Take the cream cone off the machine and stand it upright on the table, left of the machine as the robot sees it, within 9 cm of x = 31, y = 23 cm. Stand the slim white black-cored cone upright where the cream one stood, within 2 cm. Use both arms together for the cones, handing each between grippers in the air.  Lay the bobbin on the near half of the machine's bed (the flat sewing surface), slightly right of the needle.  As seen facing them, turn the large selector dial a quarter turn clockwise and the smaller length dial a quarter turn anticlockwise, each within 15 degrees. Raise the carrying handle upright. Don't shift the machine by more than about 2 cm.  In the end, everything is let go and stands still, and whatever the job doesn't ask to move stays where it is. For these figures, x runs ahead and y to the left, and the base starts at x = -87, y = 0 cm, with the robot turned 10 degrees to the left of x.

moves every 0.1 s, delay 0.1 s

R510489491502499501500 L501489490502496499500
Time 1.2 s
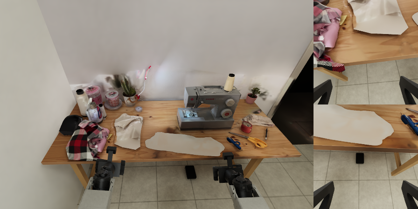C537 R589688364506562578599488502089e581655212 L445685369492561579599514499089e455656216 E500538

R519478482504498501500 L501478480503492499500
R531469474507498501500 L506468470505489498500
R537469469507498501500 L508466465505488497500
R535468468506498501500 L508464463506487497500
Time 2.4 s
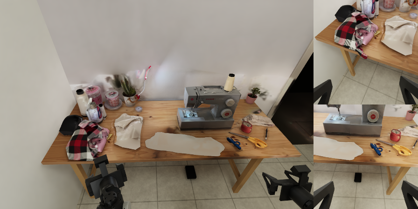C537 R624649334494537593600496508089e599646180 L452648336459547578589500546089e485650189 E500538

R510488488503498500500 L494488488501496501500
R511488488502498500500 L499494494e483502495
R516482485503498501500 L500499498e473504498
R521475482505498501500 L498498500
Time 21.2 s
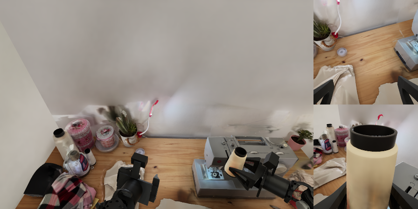C538 R564627326426518565566499575050e615642185 L493630321530554579593503462084e412644203 E500538

R479504499 L514493499500508500494e473487527
R476508502 L518493497499511501494e467483534
R465510501 L520491497499513502500e467481539
R476504500 L507489504502507502500
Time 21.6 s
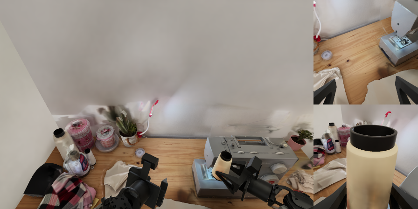C538 R553632325426518565566500575050e610644185 L501628319542556572586501449078e405640212 E500538

R480504503501500501490 L510490502501507500500
R476508505 L519494496499511500500e482485529
R466511504501499500490 L523493495498513500500e479481538
R477506503 L510491502501508501500e478480533
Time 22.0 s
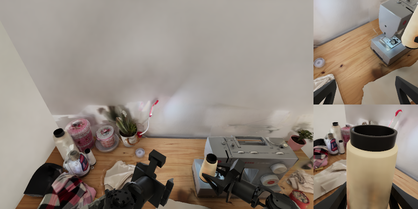C538 R540636325425518564565500576050e605647187 L509624317552556564577500437078e398635224 E500538

R480505504 L506491506502506501500
R478507505 L511495501500507501500
R471508503501499501490 L514497498499508501500e489484528
R475506502 L511495500499506500500e485480529
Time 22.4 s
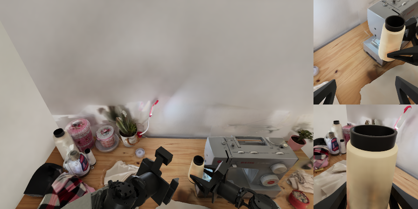C538 R532639326425518563564499577050e600649188 L513623316557556559572500430078e393630233 E500538

R483504504 L502495504501503501500e483479523
R488502505 L495495508
R489501503 L497499504
R490501502 L500502500e489485512
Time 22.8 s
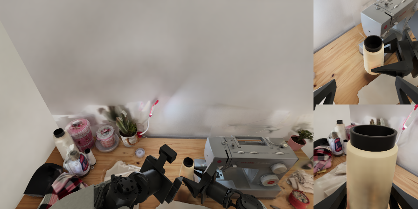C538 R527642327425518563564499577050e597650190 L514621317559556558570501428078e389624240 E500538

R492501502 Le486480516
R493500502 L497498504
R493500502 L496496507
R493500502 L502504498e490483512
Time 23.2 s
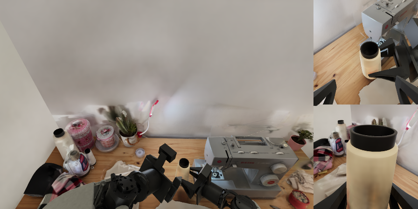C538 R524643327425518563564499577050e595651190 L513620319557555560571504429078e386619243 E500538

R494500502 L503505495e486478515
R496498502 L496498503
R498497502 L494494509503498501500
R500497502 L503504496
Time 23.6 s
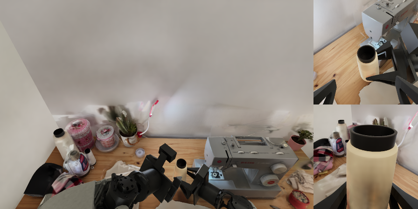C538 R522644328425517563564499577050e594651190 L513620318558556560570503429078e384616246 E500538

R500497502 L504506494
R500498502
R500497501
R500498501
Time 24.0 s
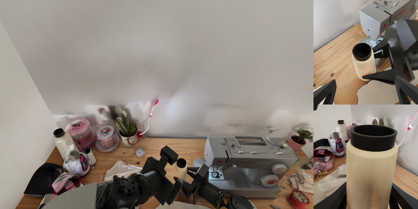C538 R522643328425517564565499576050e594651190 L514621317559556558569502428078e384616246 E500538

hold
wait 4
L507508508
L515515516
L522518522
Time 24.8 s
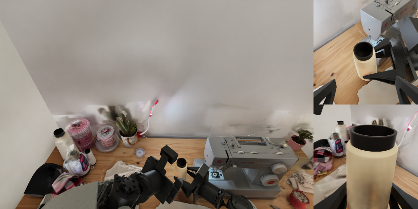C538 R522643328425517564565499576050e594651191 L516625320557558558570502429078e386617248 E500538

L525516523e519506526
L521513519e513499526
L515508519
L508500514501500499460
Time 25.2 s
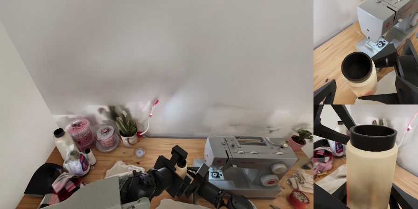C538 R522643328425517564565499576050e594651191 L523632327558557558570502429078e392620255 E500538

L505499504500500499460
L503500498500501499464
L501500499501500500485
L501499499500500500485
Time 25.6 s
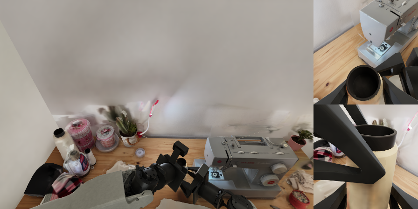C538 R522643328425517564565499576050e594651191 L525632328559557558570501428044e394620257 E500538

L501499499500500500485
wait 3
R500500500500500500531
R500500500500500500531
R500500500500500500523
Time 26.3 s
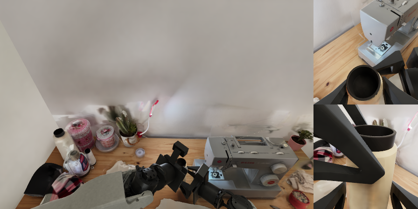C538 R522643328425517564565499576077e594651191 L525632328558557558570501429044e394620257 E500538

R500500500500499500505
hold
hold
hold
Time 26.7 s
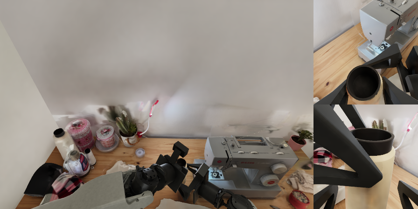C538 R522643328425516564565499576079e595651190 L525632328558557558570501429044e394620257 E500538

R511498490
R523495481
R522498481 Le494490507
R521499481499500498500 L500507510500498500490e498491511
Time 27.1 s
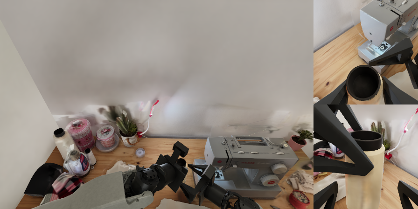C538 R529641324425516565565498576079e598648185 L526633327559557557569500428044e394619258 E500538

R524494482499501498500 L498510523501496500490
R528490482500501497500 L497513530502494500490
R529491490500502492492 L499519529500494500490
R528489497499504489492 L501521530500493500490
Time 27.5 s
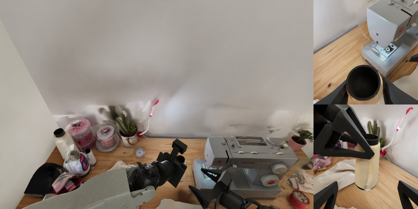C538 R540637319429522567567495574074e605644180 L525638338555557561574500433044e397620261 E500538

R529484502500505488495 L501522532500493500490
R531481504501505489493 L500522533500493500490
R530483505500505488493 L500522532500493500490
R530484505500505488500 L501521532500493500490
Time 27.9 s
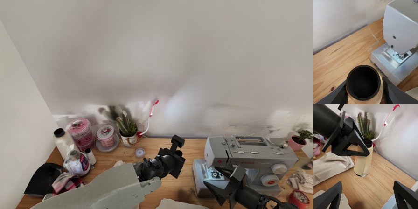C538 R552630321438532572571484569064e613641181 L525647350549557566580500440044e403623263 E500538

R529483506500505488493 L501521533500493500490
R529484508500506488493 L501521533500493501490
R528484509501505488500 L501521533501493501490
R528485512501505488493 L501520533501493500490
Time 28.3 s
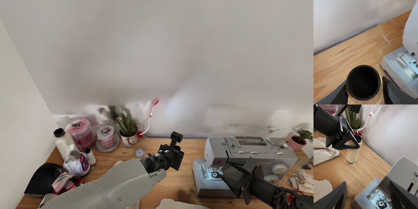C538 R564624323450541576573472563055e621638185 L526655363542557570586500448044e411627267 E500538

R529487513500505488493 L501521532500493500490
R528487514500505488500 L501521532500493500490
R524489513498501488500 L501520533500493500490
R521492513496498488500 L501519533501493500490
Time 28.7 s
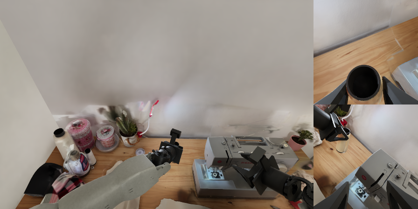C538 R573620328460549578571463560050e630634191 L526662373537558573589500455044e418629270 E500538

R521493514495497488500 L501519533501493500490e528509508
R523495516494497488494 L501520533500493500490e529508507
R522495516494496488494 L502523531500493500490
R522494516494497488500 L504524528500493500490
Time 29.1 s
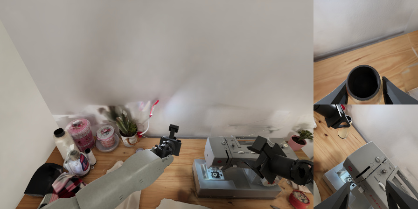C538 R581618333465560572562457566044e643624203 L525670387528557577594500465044e429631273 E500538

R521496517494497488500 L503526525500494500490
R521497519494497488500 L503528524500496500490
R523496520495497488500 L502528522501497501490
R526494524494497486493e530452536 L499531514
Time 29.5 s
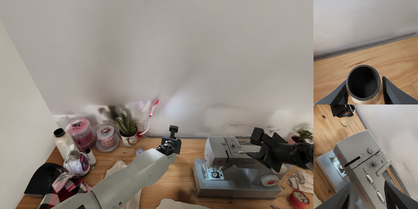C538 R589618340472573563550455574042e655610216 L526682397523557579596500472044e439633275 E500538

R529495527493496484493e528447541 L500534505e518507497
R523495520494498488500e519461530 L500523500e512506495
R528493525494497485500e516460535 L501517498
R532494530492496482500e511462541 L501513499
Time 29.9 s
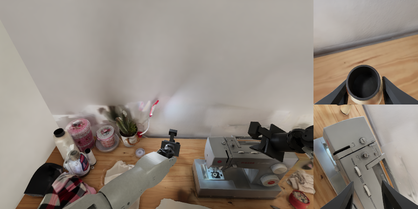C538 R594619345478580556542455579037e661600225 L527691396523558578596501472044e444634275 E500538

R532498534490494480494e505468548 L499506503
R535500539488493478494e499473554 L498502502
R537506546484490478500e492479562
R539510551481487479500e485485568
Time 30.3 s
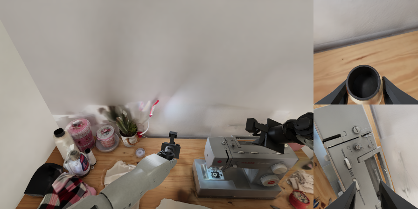C538 R599621351486586549531457585031e662595234 L526692397522558579596501472044e444635275 E500538

R535508547483488481500e485488562
R533512548481487482500e480492564
R528514546481487483500e477494564
R525515544481487485500e476494562
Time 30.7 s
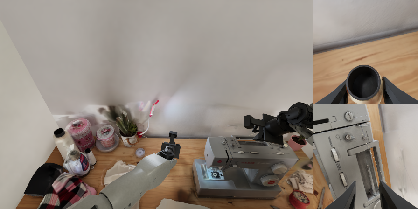C538 R604624358490592538520464591031e659594244 L526692397522557579596501472044e444635275 E500538

R522512540483488487500e478493556
R518510535485490489500e480492550
R515507530488492490500e483492542
R511504525491493493500e486492534
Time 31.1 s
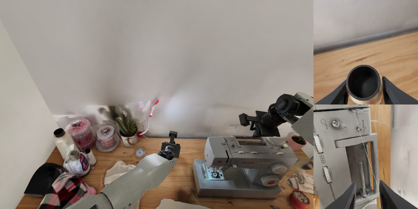C538 R608629365496597526510475596031e656593254 L527692397522557579596501472044e444634275 E500538

R506501519494495495500e489493526
R503498514497498498500
R502499509497498499500
R501504506497498499500
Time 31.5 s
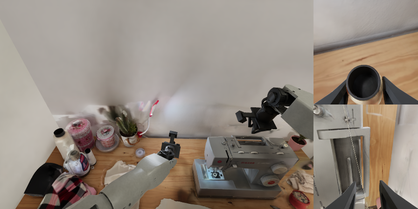C538 R609629371499598519503481598031e652591262 L526692397522557579596501472044e444634275 E500538

R501504504
Re501495503
Re502494501
R502497500
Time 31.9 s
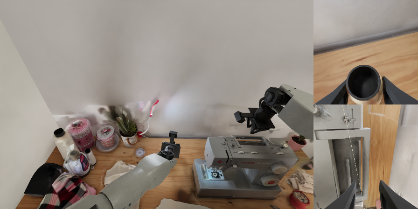C538 R608632371499599515501485599031e652591263 L526692397522557579596501472044e444634275 E500538

R504496501
R503498501
hold
hold
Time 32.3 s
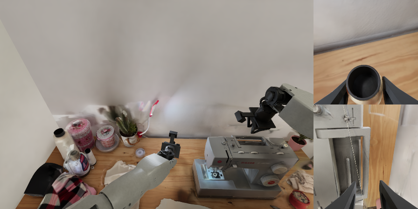C538 R609631371499599516502484599031e652590263 L526692397522557579596501472044e444634275 E500538

hold
L500503500
L500505500
R501511501 L500505500499499500528
R501522502 L501502499499500500528
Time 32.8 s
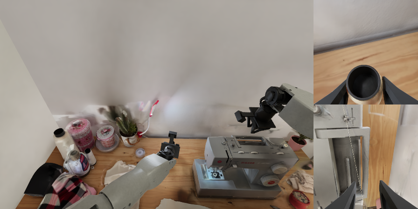C538 R610631372499598518502482598031e652591263 L526693398522557579596501472058e445634275 E500538

R501529503499501500500e497504501 L501502498499500500521
R499535501e496506502 L500501499
R497526502 L498491489
R498517504 L495480478
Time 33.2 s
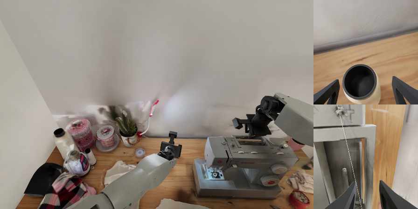C538 R611643372501599516503484599031e651592263 L527691397522557579596501472070e443635274 E500538

R499512502 L494480479
R498507501 L489485478
R497505499 L486483476
R497502499 L486477473
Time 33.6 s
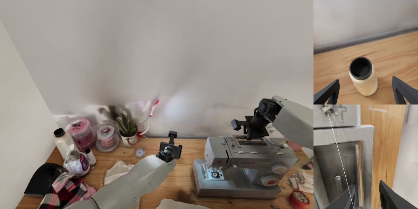C538 R611645373500599517503483599031e650593263 L524682389523557579596501472070e435635270 E500538

R498502499 L490486483
R498502500499500500469 L483490487497500500500e485502487
R498502500500500500469 L475489485494499501500e481501486
R498500500500500500484 L471484481493499501500
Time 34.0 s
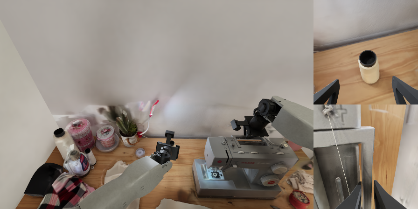C538 R611645374500599516503484599012e650594263 L518675383522559578596500472070e427636266 E500538

R500500500500500500489 L478492488495499502500
R500501500500500500489 L477493491496499502500
R500500500500500500489 L473491489494499501500
L469488486493500501500
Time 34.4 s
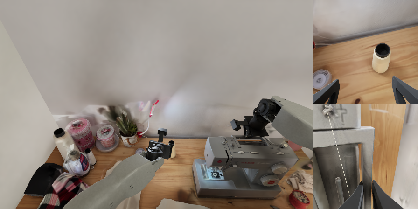C538 R611645374500599516503484599012e650594263 L507670378521566572596499473070e419634263 E500538

L474493492496499502500
R500498500504500500490 L474493492496499502500
R500495500508500500490 L473490489494499501500
R500495499510500499490 L470488485493500501500
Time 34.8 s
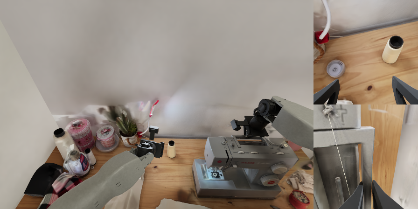C538 R611644374500597523503477597012e651594261 L497665375519571567597499474070e411631260 E500538

R501497498507500499490 L474493492496499502500
R502496498508501500490 L474493492496499502500
R502493498510501500490 L473492488494499502500e475483498
R501493497512501500490 L471488485493500501500e469477499
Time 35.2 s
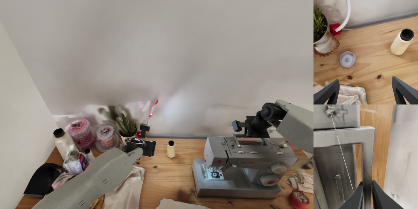C538 R610642374501594534502466594012e654593257 L488663372517576563597499475070e405628259 E500538

R502496497508501500490 L472489495496499502500
R502496496508501500490 L469487499497499503500
R500494495510500500490 L471490493494500502500e475476501
R500493495513500499490 L468490489492500501500e469469501
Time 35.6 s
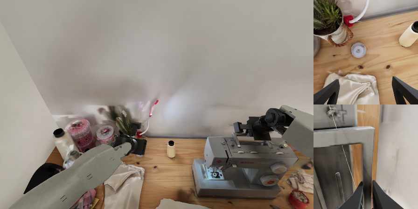C538 R610640373502588547503453588012e657593251 L478659369516581557597498475070e396620258 E500538

R501496495507500500490 L470491497496499503500
R502496495507500500490 L467488503498498503500
R500495495510500500490 L470493498495499502500e478473502
R500494494513501500490 L466497494492500502500e475466502
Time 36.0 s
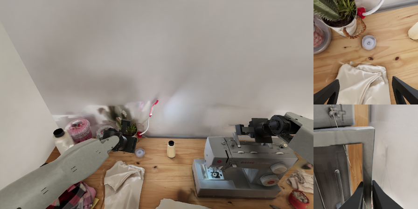C538 R610637372502581559502441581012e660592245 L466656368512585551597500477070e387611259 E500538

R501496494507501500490 L470493499495499502500
R501497494507500500490 L465489509497500503500
R500495494510500500490 L466498505494504503500e484472504
R500494492512500499490 L462504501491506504500e482466505
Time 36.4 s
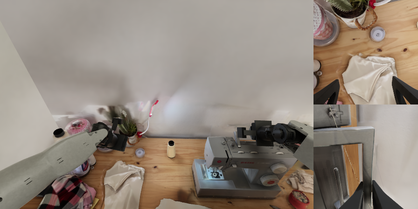C538 R610635371503571570502430571012e662591239 L455655368512589544597500474070e380601260 E500538

R501497493507500499490 L467500503494504504500e485470505
R501499493507500500490 L463493513496503503495
R501497493510500500490 L464496515495505503495
R500497491512500500490 L460502513492507504500e489444521
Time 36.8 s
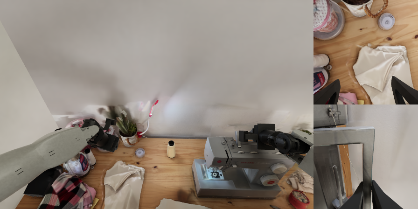C538 R610632369503559581502419559011e665590233 L444657369511593535595501468065e376590263 E500538

R501499493507500500490 L464500512494506504500e491449519
R500499493507500500490 L456502516493507504500e494446523
R500499492509500500490 L446503522491508505500e497441528
R500498490512500500490 L438506525490509506500e502440532
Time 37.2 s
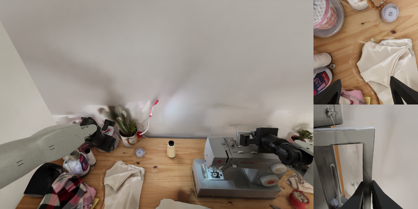C538 R610631367503548588501412548011e666589229 L440660370511595530593501463065e375582267 E500538

R500500492507500500490 L443504523491508505500e503448529
R499500492506500500490 L437507525489509506495e508449532
R499500491509500500490 L434508527488510507495e513454536
R500500490512500500490 L429508530488511508500e517463536
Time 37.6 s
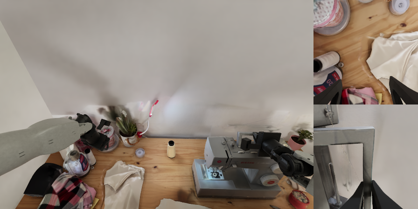C538 R610630364504535594501406535011e666589225 L431664373511597522590500456060e376574273 E500538

R500502492506500500490 L438503527490509507500e515471530
R499502492506500500490 L440505526490508507500e518485528
R499501491509500500490 L452506525492506506500e519501523
R499502490510500500490 L469511519494505504500
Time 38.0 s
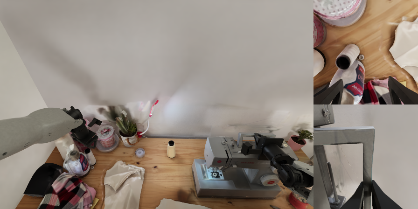C538 R610629361504520598500402520011e666590222 L409667383504600509584502446060e382569281 E500538

R499503493506500500490 L485516508495504503500
R499503495505500500491 L497519500497502500500
R499502495504500500491 L499518500e505522499
R499502496504500500490 L499516499e503524496
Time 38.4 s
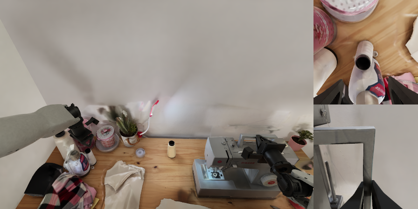C538 R610628360505511599500401511011e666592220 L408671386504600507582501443060e386573285 E500538

R499503496503499500490e497508494 L497519495
R499502497503499500490e497508494 L495520491
R498504496 L497515495
R499503497502500500490 L500510499e503517496
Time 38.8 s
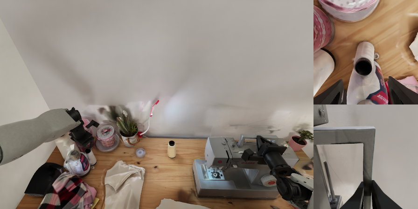C538 R611628359505507600499400507011e665594218 L406678383503600504583500444060e387578284 E500538

R499500498 L502507501e504518496
R499501497502500500490 L501513496
R498501498 L497516490
R498500499 L498508495
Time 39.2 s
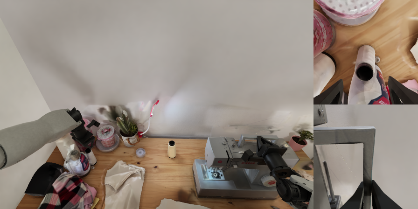C538 R611628358505504600499400504011e665594218 L406680384503600505582500443060e388581284 E500538

R498501499
R498501499 L500498501
hold
hold
